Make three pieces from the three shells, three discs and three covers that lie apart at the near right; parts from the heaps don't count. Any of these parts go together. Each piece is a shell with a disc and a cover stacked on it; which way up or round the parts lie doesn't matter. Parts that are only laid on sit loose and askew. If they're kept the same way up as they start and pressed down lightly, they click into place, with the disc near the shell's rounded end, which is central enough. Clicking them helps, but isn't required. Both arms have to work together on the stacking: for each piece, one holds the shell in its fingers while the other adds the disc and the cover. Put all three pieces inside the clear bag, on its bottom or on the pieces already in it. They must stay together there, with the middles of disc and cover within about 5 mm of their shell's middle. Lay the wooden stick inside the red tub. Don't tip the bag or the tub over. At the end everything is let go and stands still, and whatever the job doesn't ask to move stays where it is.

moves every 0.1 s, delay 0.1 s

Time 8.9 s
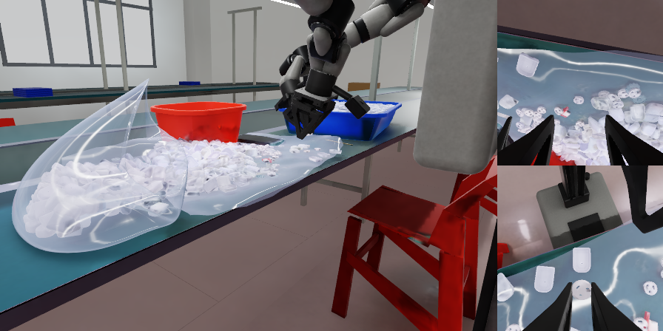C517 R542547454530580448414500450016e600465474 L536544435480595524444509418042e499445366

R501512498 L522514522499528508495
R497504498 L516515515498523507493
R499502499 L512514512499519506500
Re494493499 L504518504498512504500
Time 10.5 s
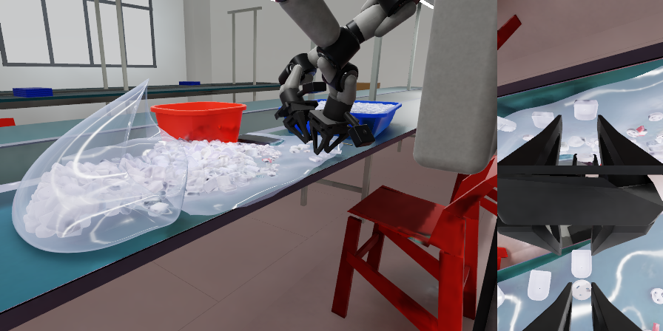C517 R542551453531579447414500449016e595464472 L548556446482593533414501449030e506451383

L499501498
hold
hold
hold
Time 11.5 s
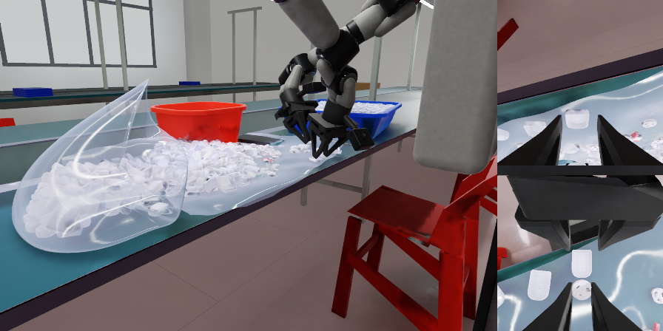C517 R542551453531579447414500449016e594464472 L547558444481593532414500449030e506451383

L501502501
L502500502
L502500502
L502500502
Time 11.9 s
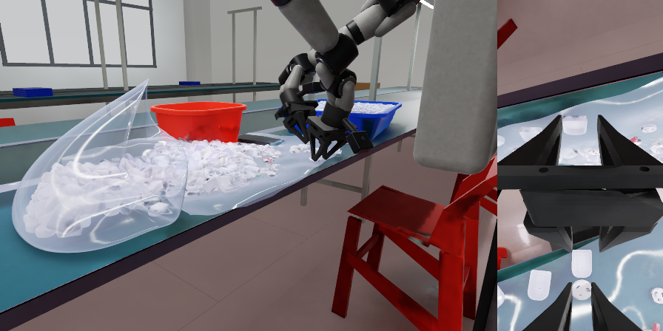C517 R542551453531579447414500449016e594464472 L546559444481593531414500449030e507452383

hold
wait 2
L501500502
L501501503
L501502502
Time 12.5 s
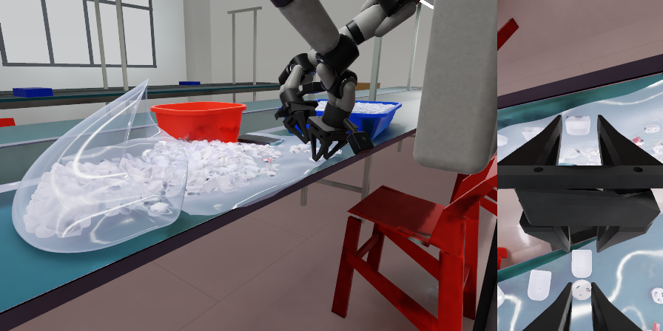C517 R542551453531579447414500449016e594464472 L547560445481593532414500449030e507453383

L500503501
L500503500
L499502500
L500501500500500500483
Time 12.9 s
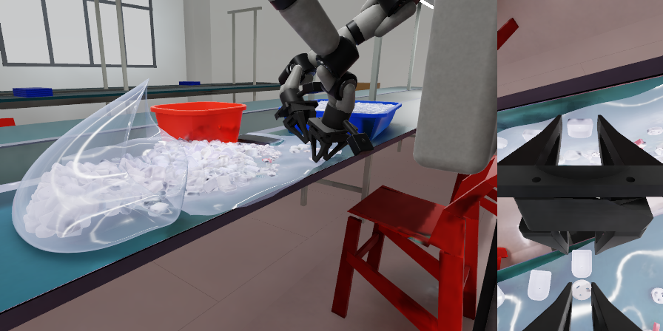C517 R542551453531579447414500449016e594464472 L547560445481593532414500449030e507453384

L500501500500500500483e497506496
L500501500500500500491e497506495
L499500499500500500493
L497501497499500501493
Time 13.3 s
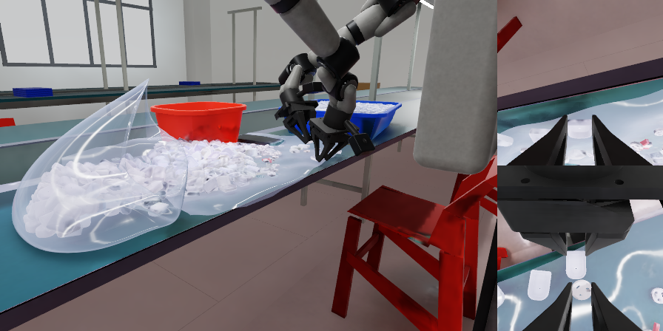C517 R542551453531579447414500449016e594464472 L548560446482593533414502449021e507455383

L498500499499500501493
L499500498
L499500499
hold
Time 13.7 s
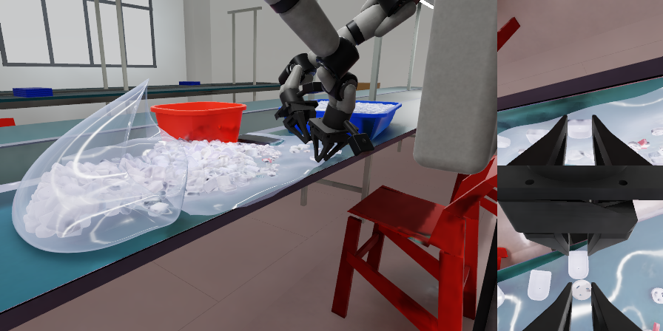C517 R542551453531579447414500449016e594464472 L547560446482593533414501449021e506455383

hold
L500500500500500500504
R503503496 L500500500500500500490
R506506492
R509510490 L500500500500500500504
R510511492
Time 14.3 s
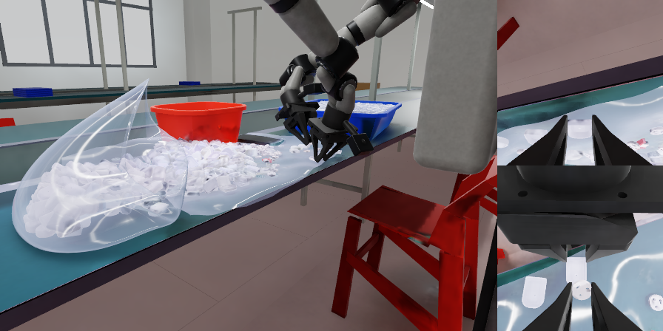C517 R542552451531578446414498449016e595465472 L547560446481593533414500449021e506455383

R508514497
R505515499 L500500500500500500490
R502513500
R499509500 L500500499500500500504
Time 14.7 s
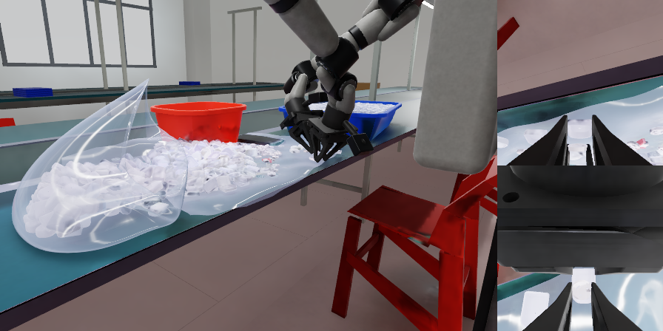C517 R546557449532578446414500449016e596466472 L547560446481593533414500449021e506455383

R499504500500500500514
R500502501500500500510
R500498500500500500506 L500500501500500500490
R500494500
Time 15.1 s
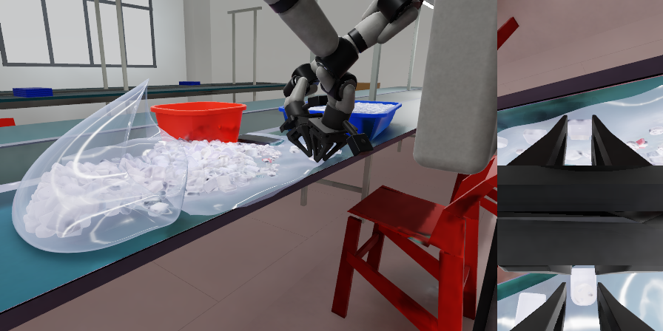C517 R545559449531578446414500450026e595467472 L547560445481593533414500449021e506455383

R502493499501500500481 L501500500500500500504
R503491497500500500481
R505496497500501499493
R505500497501501499506 L501500500500500500490
